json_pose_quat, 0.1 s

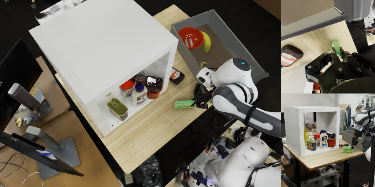R 332 -80 58, 17 25 -95, -82 57 0, 19. Camera 172 392 1031, 34 -28 -90, -64 -76 -1
{"arm": {"position": [0.332, -0.080, 0.058], "rotation": [0.137, -0.457, 0.876, 0.072], "gripper": 0.019}}

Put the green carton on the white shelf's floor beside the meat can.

{"arm": {"position": [0.337, -0.065, 0.070], "rotation": [0.139, -0.433, 0.888, 0.069], "gripper": 0.000}}
